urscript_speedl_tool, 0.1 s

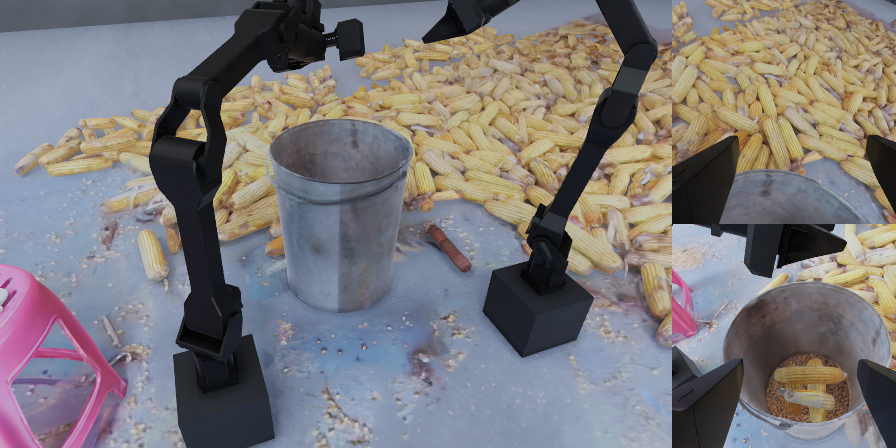R 164 181 819, -78 59 22, 36 13 92, 61. L -12 236 930, 40 35 85, 91 -25 -33, 68. Camera 761, 0 57 82, 100 1 0

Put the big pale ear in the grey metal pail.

speedl(in_tool([0.000, 0.000, 0.000, 0.00, 0.00, 0.00]), a=5) # right
rq_move(71) # right
speedl(in_tool([-0.008, -0.011, 0.009, 0.02, -0.01, 0.01]), a=5) # left
rq_move(52) # left
